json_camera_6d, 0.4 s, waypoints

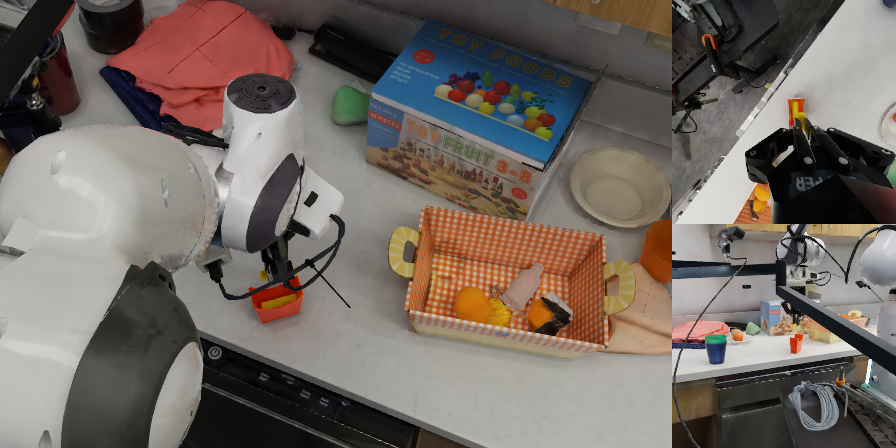R -84 62 1079, -3 57 82, -28 -79 54, 12. Camera 1060, 0 -55 -84
{"arm": {"position": [-0.084, 0.062, 1.079], "rotation": [-0.960, 0.214, -0.179, -0.278, -0.795, 0.540], "gripper": 0.012}}

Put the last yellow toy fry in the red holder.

{"arm": {"position": [-0.089, 0.077, 1.088], "rotation": [-0.954, 0.230, -0.190, -0.297, -0.797, 0.525], "gripper": 0.000}}
